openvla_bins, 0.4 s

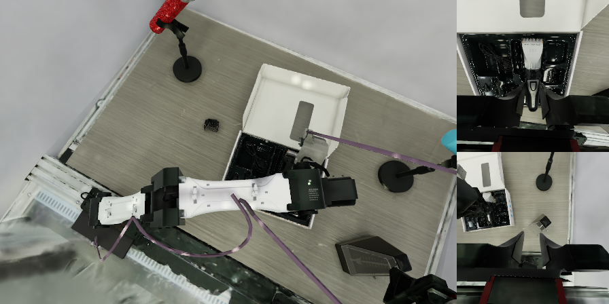R 321 230 441, 35 -49 80, 89 44 -12, 39. L 164 79 671, 15 -23 96, 94 32 -7, 33. Camera 770, -1 -26 -97

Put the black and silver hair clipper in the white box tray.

128 128 128 128 128 128 113 128 129 134 128 128 129 0
